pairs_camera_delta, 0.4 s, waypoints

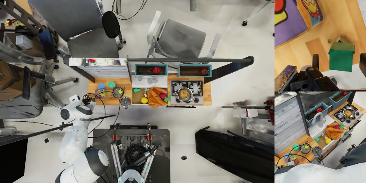R -406 78 1133, 9 -17 98, -38 90 19, 58. Camera 1308, 0 -10 -99

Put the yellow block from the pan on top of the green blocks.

position x=+4 y=+3 z=-22 rotation rx=-0.4 ry=-0.1 rz=+0.7 grip=-2
